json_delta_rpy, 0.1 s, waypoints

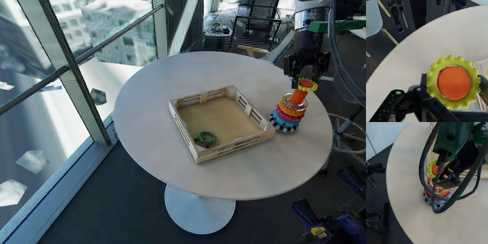R 531 -78 186, -51 18 -84, 34 94 -1, 65. Camera 271 523 549, 60 -34 -72, -48 -88 1

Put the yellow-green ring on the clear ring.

{"arm": {"position": {"x": 5.1, "y": -1.6, "z": -29.0}, "rotation": {"roll": 0.3, "pitch": -0.2, "yaw": 0.3}, "grip": 0.29}}
